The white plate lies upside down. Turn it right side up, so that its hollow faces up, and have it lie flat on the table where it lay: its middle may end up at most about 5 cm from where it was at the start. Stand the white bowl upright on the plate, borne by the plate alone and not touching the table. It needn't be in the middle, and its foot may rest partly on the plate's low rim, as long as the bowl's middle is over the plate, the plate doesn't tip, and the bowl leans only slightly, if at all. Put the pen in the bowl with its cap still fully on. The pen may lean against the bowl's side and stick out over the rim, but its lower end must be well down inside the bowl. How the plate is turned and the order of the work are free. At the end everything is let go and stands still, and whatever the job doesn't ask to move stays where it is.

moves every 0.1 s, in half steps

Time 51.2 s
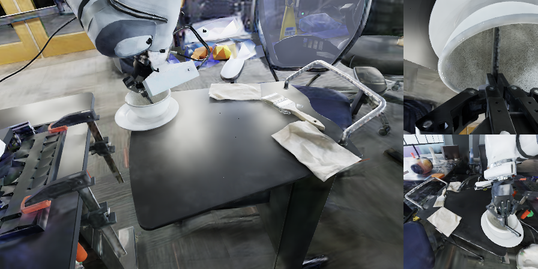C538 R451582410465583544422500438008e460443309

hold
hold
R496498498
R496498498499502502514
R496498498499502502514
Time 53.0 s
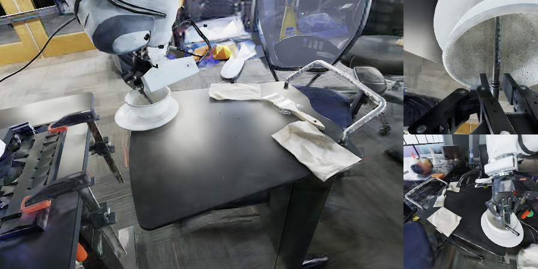C538 R452577410466582547420502439029e457441305

R517386462496496500540
R521370455493498501540
R512404459493498501540
R503444469491498500535
R493480481493498501526
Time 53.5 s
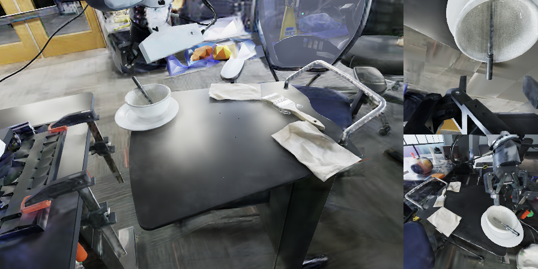C538 R457559405467582547421503439070e446432293

R489492495494498504517
R491494500496498505508
R497494501
R500494500
R504496500
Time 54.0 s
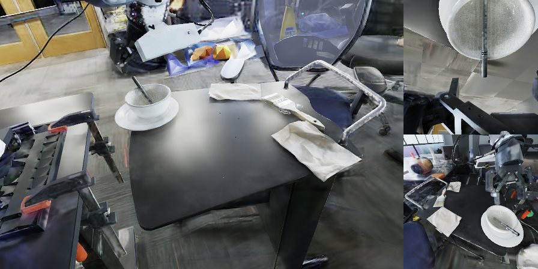C538 R455559405465582545421500439088e445430294

R507498499
R507500499
R506502501
R503502503
hold
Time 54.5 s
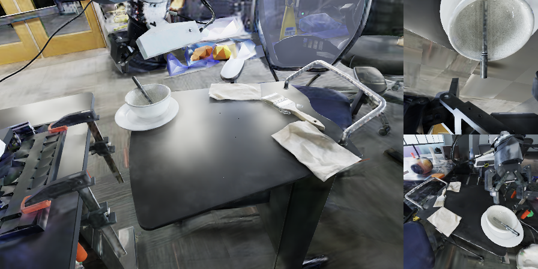C538 R455558404465583544421499439088e444429295

hold
hold
hold
hold
hold
hold
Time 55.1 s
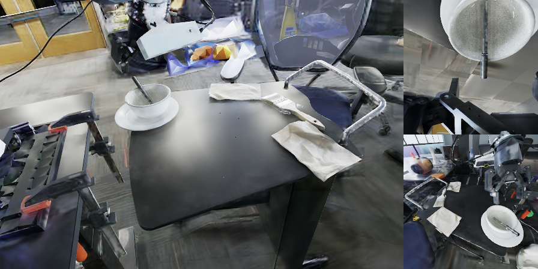C538 R455559404465583544421499438088e445429295

hold
hold
hold
hold
hold
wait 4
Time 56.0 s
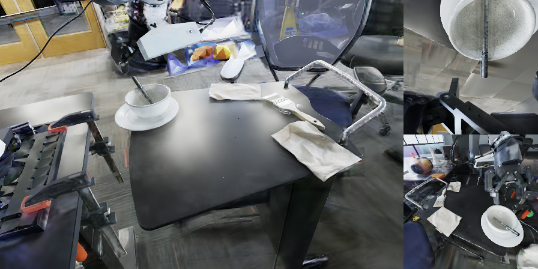C538 R455559405465583544421499438088e445430295

hold
hold
hold
hold
hold
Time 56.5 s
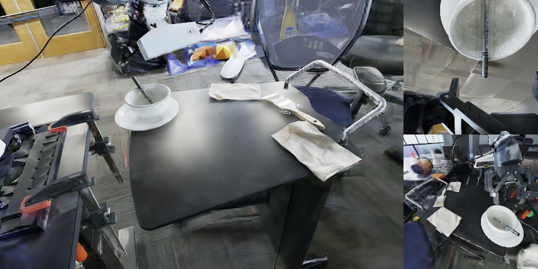C538 R455559405465583544421499438088e445430295

done
